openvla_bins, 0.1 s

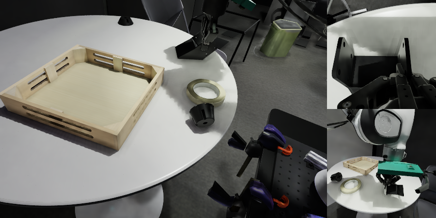R 146 -224 714, -9 72 68, 6 69 -72, 6. Camera 366, 9 -73 -68

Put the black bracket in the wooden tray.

129 122 123 128 128 128 0
